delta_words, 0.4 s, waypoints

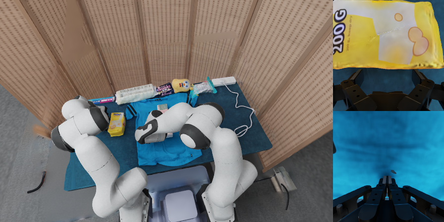R -178 1163 539, -33 94 -6, 16 -1 -99, 1. L -457 1150 661, 35 94 -1, 1 -1 -100, 85. Camera 1186, -2 83 56, 100 2 0

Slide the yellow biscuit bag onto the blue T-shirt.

R left 4 down 18 away 6 tipaway 1 ccw 1 close 1 L right 60 down 10 away 10 tipaway 1 ccw 7 open 1
